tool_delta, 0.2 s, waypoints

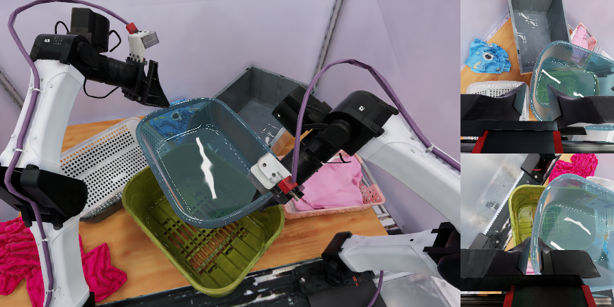R 56 448 247, -68 63 -38, -64 -25 73, 18. L -181 401 522, 68 59 44, 68 -26 -69, 49. Camera 717, 0 76 65, 100 0 0

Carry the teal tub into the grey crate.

R500500500500500500482 L515500486503507500501
